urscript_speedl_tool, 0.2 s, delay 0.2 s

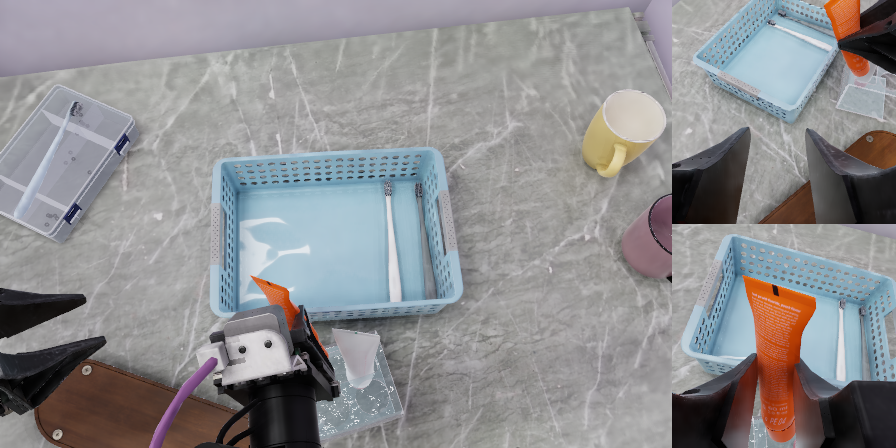R -49 568 137, -13 21 97, 96 -22 18, 26. L -232 519 121, 81 21 55, 56 0 -83, 44. Camera 743, 0 92 39, 100 0 0

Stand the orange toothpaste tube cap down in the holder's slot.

speedl(in_tool([-0.020, 0.005, -0.038, 0.00, 0.14, -0.03]), a=5) # right
rq_move(255) # right
speedl(in_tool([0.000, 0.000, 0.000, 0.00, 0.00, 0.00]), a=5) # left
rq_move(127) # left
